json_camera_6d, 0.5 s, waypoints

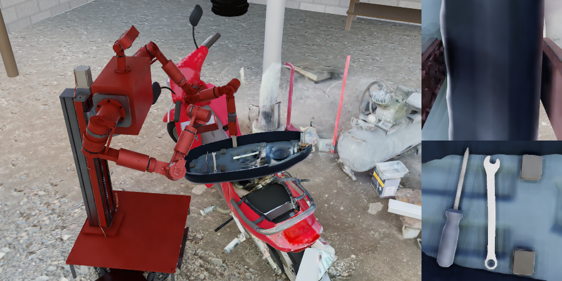R -25 -20 1982, 20 35 92, 97 -23 -12, 75. L 126 9 2151, 12 83 55, 2 -55 83, 41. Camera 1937, 0 -83 -56
{"right": {"position": [-0.025, -0.020, 1.982], "rotation": [-0.165, -0.910, 0.381, 0.966, -0.227, -0.125], "gripper": 0.075}, "left": {"position": [0.126, 0.009, 2.151], "rotation": [-0.993, 0.087, 0.084, 0.022, -0.553, 0.833], "gripper": 0.041}}

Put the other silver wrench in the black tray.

{"right": {"position": [-0.022, -0.007, 1.993], "rotation": [-0.162, -0.902, 0.399, 0.965, -0.229, -0.126], "gripper": 0.033}, "left": {"position": [0.126, 0.009, 2.151], "rotation": [-0.993, 0.087, 0.083, 0.021, -0.553, 0.833], "gripper": 0.000}}
